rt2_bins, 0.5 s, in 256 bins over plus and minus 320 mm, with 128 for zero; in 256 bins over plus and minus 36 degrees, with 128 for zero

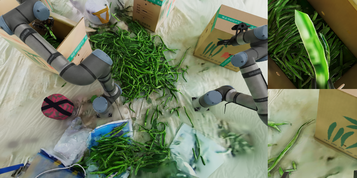R 368 -517 401, 47 -1 -88, 0 -100 1, 87. L 487 757 472, 16 7 -98, 39 -92 0, 17. Camera -261 245 1196, 35 -6 -93, -7 -100 4

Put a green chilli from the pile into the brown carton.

0 128 128 128 128 128 128 1 128 128 128 127 130 128 133
